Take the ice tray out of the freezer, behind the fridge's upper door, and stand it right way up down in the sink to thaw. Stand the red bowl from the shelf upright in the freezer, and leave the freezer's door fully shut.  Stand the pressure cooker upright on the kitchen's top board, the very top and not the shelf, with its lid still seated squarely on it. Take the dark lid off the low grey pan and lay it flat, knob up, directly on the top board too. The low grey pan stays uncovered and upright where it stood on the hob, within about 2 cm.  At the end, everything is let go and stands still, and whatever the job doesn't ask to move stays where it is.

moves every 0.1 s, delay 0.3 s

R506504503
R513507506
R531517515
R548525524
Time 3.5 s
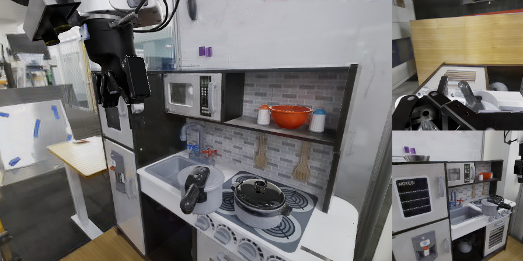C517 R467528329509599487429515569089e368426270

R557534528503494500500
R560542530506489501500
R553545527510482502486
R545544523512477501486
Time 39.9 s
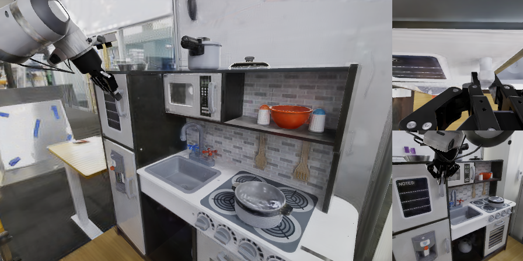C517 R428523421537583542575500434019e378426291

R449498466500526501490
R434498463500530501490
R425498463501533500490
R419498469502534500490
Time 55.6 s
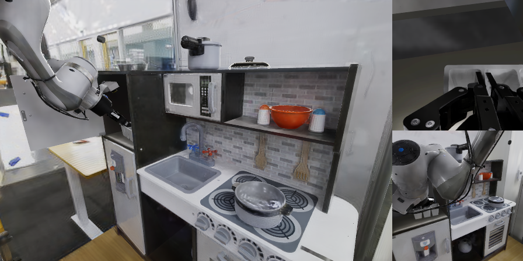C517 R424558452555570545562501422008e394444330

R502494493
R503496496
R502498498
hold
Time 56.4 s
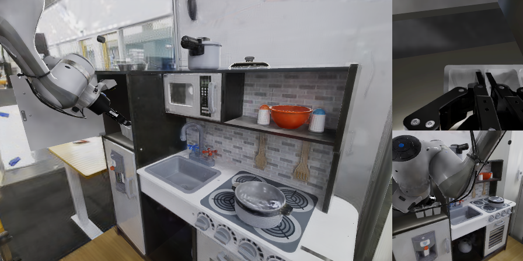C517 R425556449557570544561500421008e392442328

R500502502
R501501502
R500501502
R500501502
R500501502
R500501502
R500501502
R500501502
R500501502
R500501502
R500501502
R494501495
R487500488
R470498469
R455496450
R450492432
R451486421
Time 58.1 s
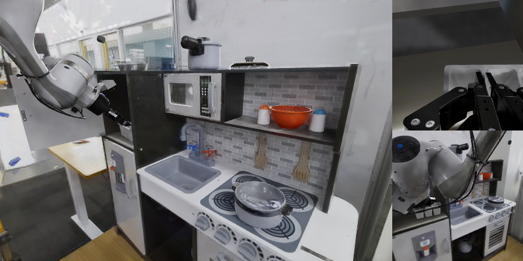C517 R423556448557570544562499421008e391442327

R481485416502501497492
R510487415502502497492
R543491417502501497492
R561497420
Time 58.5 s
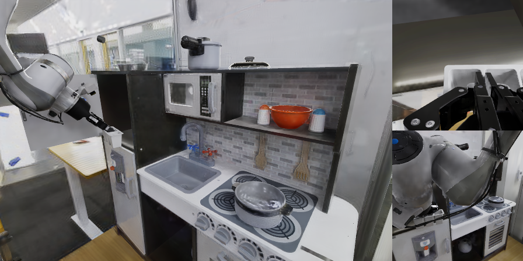C517 R409559435554572543562500422008e386437321

R569501422
R569504424
R565506434
R561508445
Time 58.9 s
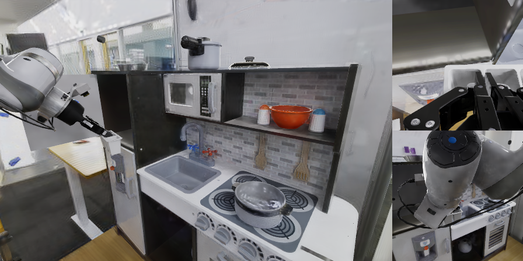C517 R421558415558569543561498421008e383431309

R558512469
R556518489
R556527518501499503492
R558536540501499504492
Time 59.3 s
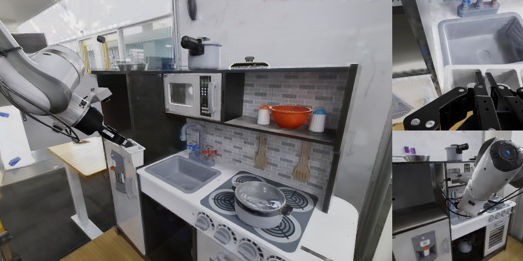C517 R444560397559568543560498420008e388430304

R559544555500498505492
R561550562500498505492
R556557558499497505492
R550562552499496505492
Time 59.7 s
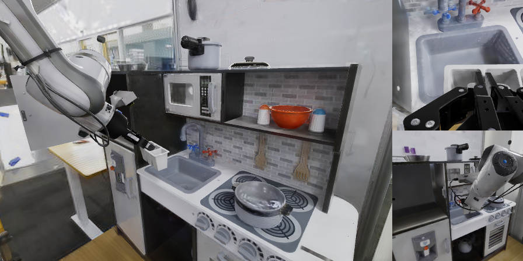C517 R462563400561567543559497419008e397434310

R536565539499496505492
R524564528499496504492
R512554518499496504492
R505544512500497504492
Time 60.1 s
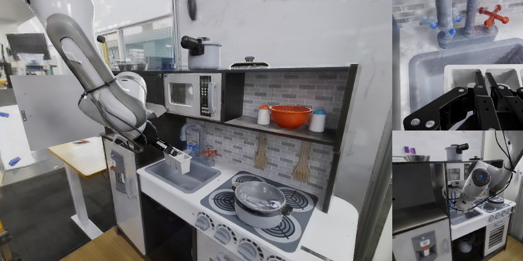C517 R478576415561567542558498419008e410448325

R502531509501497503492
R501522506502498502492
R501514504503498502492
R501510503503499501492
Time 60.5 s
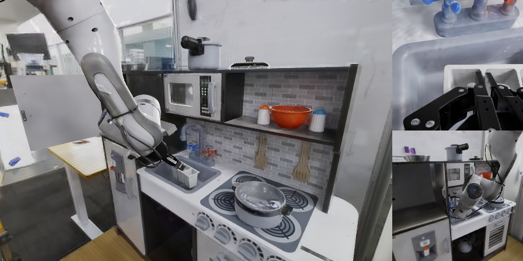C517 R483593420559569541559497420008e418460333

R501505502
R500502502
hold
hold
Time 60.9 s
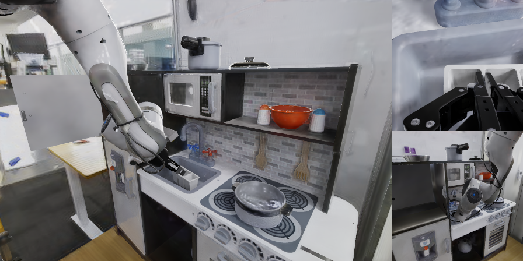C517 R483598421558570542560498420008e420464334

R499500500502499501516
R500500500502499501516
R500501499502500501516
R500501499501500501506
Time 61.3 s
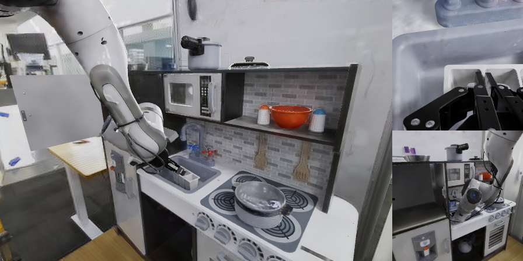C517 R483598421558570542560498420008e421465334

hold
hold
R498501500
hold
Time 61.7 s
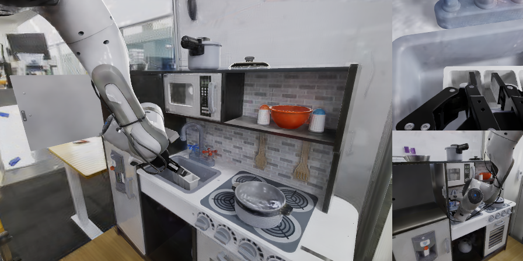C517 R483598421557569544561500421025e422465333

hold
hold
hold
hold
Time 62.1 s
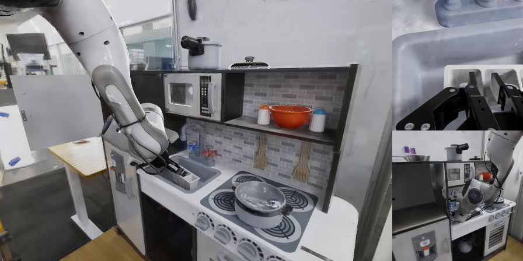C517 R483598421557569544561500421025e422465333

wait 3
R497496498
R494492495
R487482489
R479471483
R476454469500503499500
R475439457501506499500
R479427443501510497500
R483420431501513496500
R493418426501515496500
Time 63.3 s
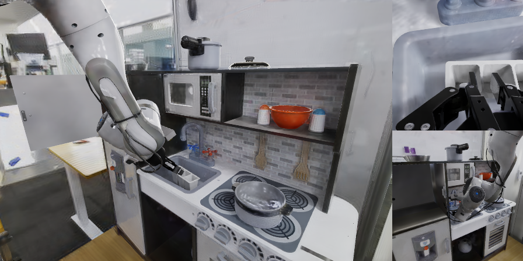C517 R479594419557570544561500421024e419460331

R501418425501516495500
R513420428500516494500
R521423433500516494500
R530426437500515494500
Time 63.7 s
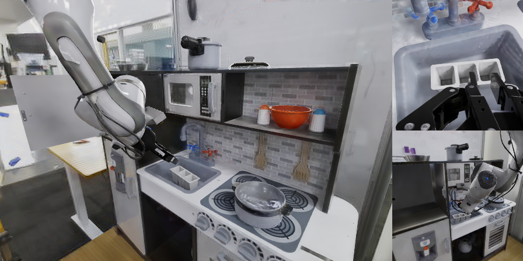C517 R478575405562568539552502415024e410444319

R535429440500515495500
R540432443501515495500
R542436447501515496500
R548443455503515496500
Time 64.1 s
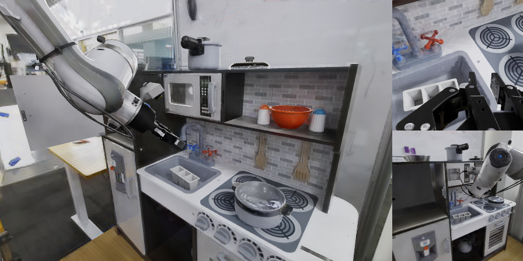C517 R487553388571563530539501408024e399433306

R553450462505515496500
R564459473507515495500
R574466481509515494500
R579475489510515494500
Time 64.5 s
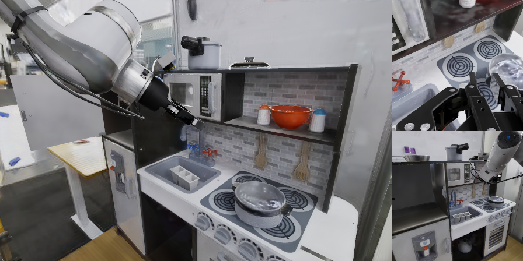C517 R502535374579558520523502403024e395429297

R581484496511515494500
R573491501510513495500
R564495504508511496500
R548498505506508497500
